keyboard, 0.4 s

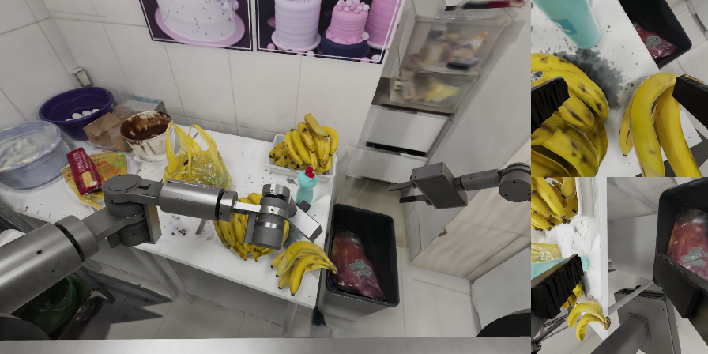R 446 676 523, -60 72 35, 71 68 -18, 65. L 104 678 409, 28 91 30, 69 3 -72, 96. Base. Camera 807, 0 75 66, 100 0 0

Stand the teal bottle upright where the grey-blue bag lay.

R> x1 L> a3 r52 w75 i14 q1 l15
